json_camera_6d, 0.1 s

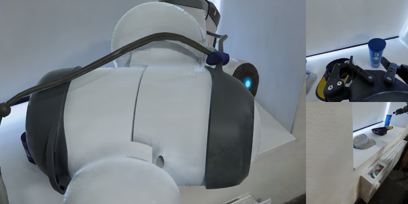R 1 -67 1141, -45 -11 89, 89 -4 45, 88. Camera 919, 0 -77 -64
{"arm": {"position": [0.001, -0.067, 1.141], "rotation": [0.013, -0.992, -0.122, 0.895, -0.042, 0.445], "gripper": 0.088}}

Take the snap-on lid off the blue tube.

{"arm": {"position": [0.015, -0.087, 1.176], "rotation": [-0.100, -0.978, -0.182, 0.902, -0.166, 0.398], "gripper": 0.087}}
